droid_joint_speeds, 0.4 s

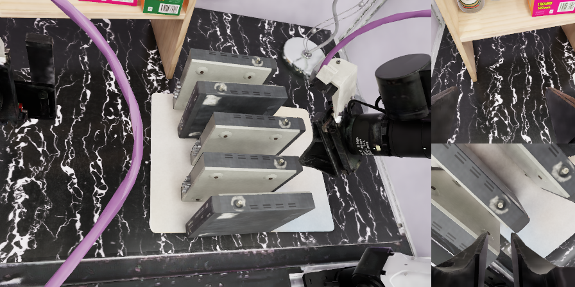R joints 41 71 81 -66 0 0, 204 -125 262, 43 37 -83, 66 -75 1, 23. L joints 3 43 55 -22 5 3, 287 311 343, 98 -3 -18, -4 -100 -4, 87. Camera 5 202 697, 42 -33 -85, -14 -94 29

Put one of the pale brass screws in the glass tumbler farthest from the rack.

[-0.01, 0.09, 0.02, -0.04, -0.01, -0.01, 0.75, 0.00, 0.00, 0.00, 0.00, 0.00, 0.00, 0.00]
